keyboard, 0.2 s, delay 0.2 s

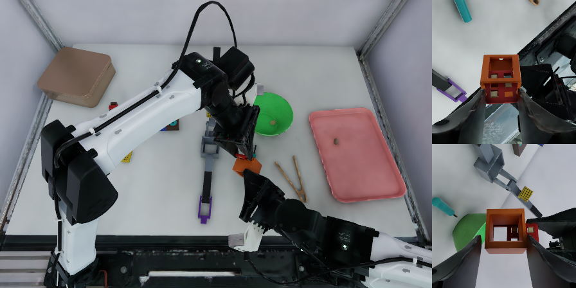R 90 575 189, -63 50 60, -54 -83 12, 46. L 74 544 252, 53 84 -13, 75 -54 -38, 35. Camera 715, 1 90 44, 100 -2 0

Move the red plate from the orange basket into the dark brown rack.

R> x13 L> a4 r8 x14
